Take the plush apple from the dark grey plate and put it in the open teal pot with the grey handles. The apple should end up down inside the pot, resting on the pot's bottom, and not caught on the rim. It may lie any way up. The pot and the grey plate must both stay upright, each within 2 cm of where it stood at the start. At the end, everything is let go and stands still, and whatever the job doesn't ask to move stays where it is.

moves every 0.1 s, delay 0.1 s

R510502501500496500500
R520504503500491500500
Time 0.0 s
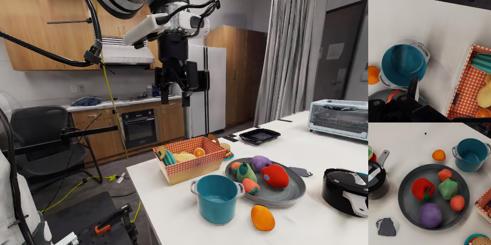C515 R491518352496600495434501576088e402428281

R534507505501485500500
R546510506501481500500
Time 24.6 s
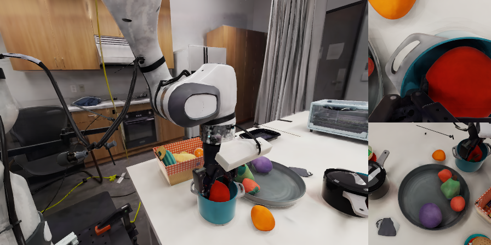C515 R518581340501600499412500453067e448430309

R499505501
R499504501
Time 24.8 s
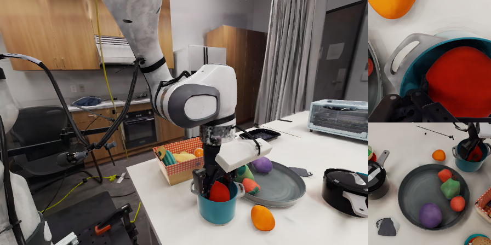C515 R518582340501600499412500452067e448430310

R499503501
R499502501
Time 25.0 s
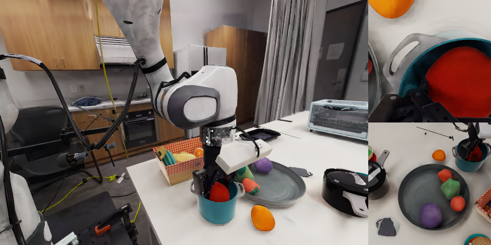C515 R518582340500600500412500452067e448430310

hold
hold
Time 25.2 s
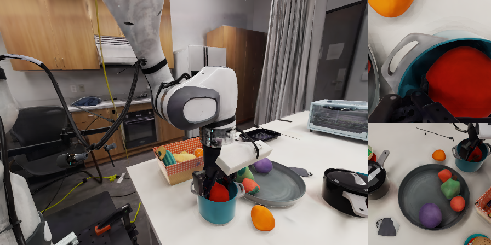C515 R517583341500600500413500451067e449430310

hold
hold
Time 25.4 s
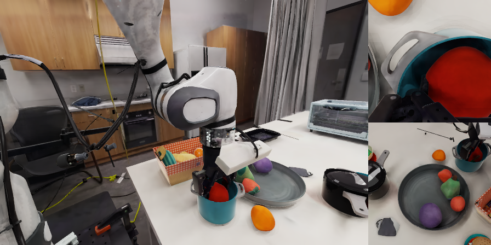C515 R517583341500600500413500451067e449430310

hold
hold
R501499499500500499514
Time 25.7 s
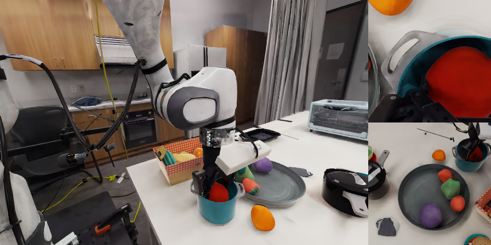C515 R517583341500600500413500451067e449430310

R501499500500500499509
R500499500500500500509
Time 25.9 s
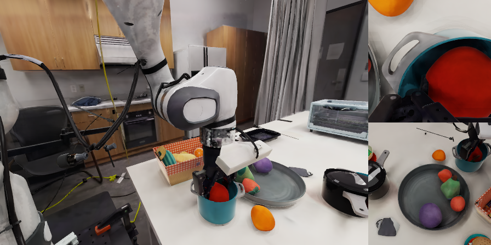C515 R518583341500600500413500451072e449430310

hold
R499494499
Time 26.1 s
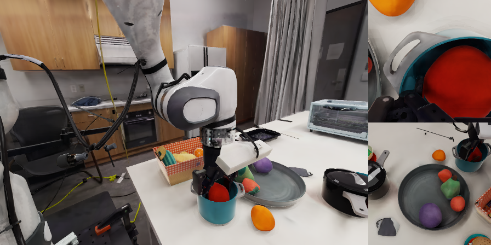C515 R518583341500600500413501451077e449430310

R499489499
R499478499
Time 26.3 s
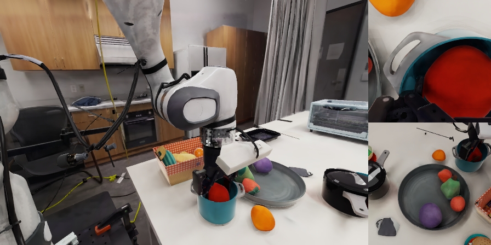C515 R518582341501600500413501451077e448430310

R498467499
R497450498
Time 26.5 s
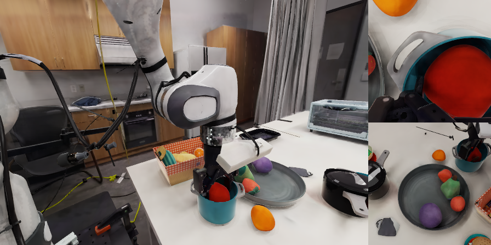C515 R518580341501600501413501451077e447429309

R496436497
R496427496
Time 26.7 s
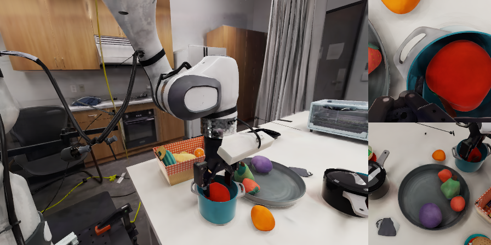C515 R519573342500600501413501450077e442428306

R495422495
R494443494
